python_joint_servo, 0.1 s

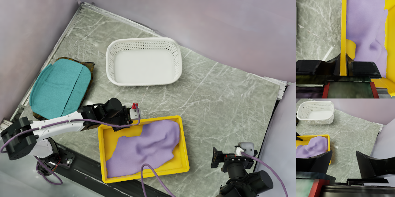R joints -33 65 64 -43 -50 -36, 295 -358 260, 81 39 -44, 43 -90 -2, 86. L joints -39 88 49 -11 17 8, 258 39 78, 31 -62 -72, -82 -56 13, 13. Camera 87 -132 1241, 26 12 -96, 41 -91 0
right.servo_j([-0.583, 1.138, 1.123, -0.758, -0.878, -0.624])
right.gripper.move(0.086)
left.servo_j([-0.676, 1.530, 0.863, -0.194, 0.294, 0.139])
left.gripper.move(0.013)

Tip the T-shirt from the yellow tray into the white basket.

left.servo_j([-0.680, 1.531, 0.855, -0.179, 0.298, 0.129])
left.gripper.move(0.000)
